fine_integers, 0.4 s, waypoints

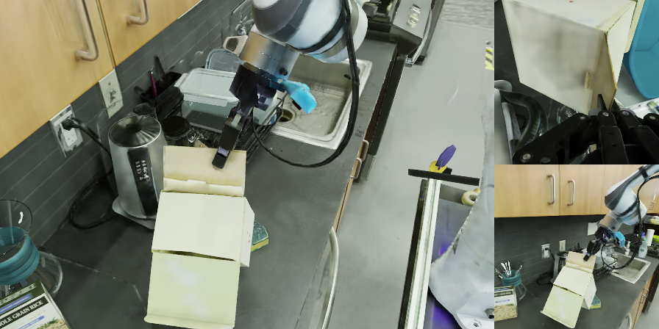R 472 58 313, 24 53 -81, -20 84 50, 3. Camera 241 528 801, 26 -67 -69, -93 -36 0
47197,5789,31287,-1843,27319,7803,293

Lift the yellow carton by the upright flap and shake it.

48822,3881,25471,-1153,26454,12449,27
